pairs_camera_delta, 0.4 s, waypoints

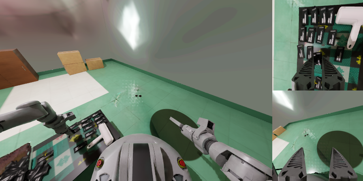R 307 234 545, 2 4 100, 86 51 -3, 119. L -535 347 628, -9 73 68, 74 50 -45, 32. Base. Camera 733, 0 -81 -59

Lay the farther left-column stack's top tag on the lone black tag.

R: position x=+0 y=+0 z=+0 | L: position x=+45 y=+66 z=-54 rotation rx=-3.1 ry=+8.1 rz=+5.1 grip=-5 | base forward=+0 left=+0 turn_left=+0.0
